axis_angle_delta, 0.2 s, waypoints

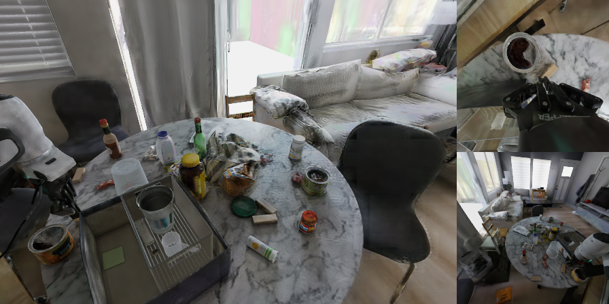R 323 71 74, 3 -5 -100, 53 85 -3, 12. Camera 238 -521 584, 66 47 -59, 58 -82 0

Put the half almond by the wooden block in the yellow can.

position: -1.4 0.7 3.2; rotation: 0.68 0.73 0.12 7.9; gripper: 0.0
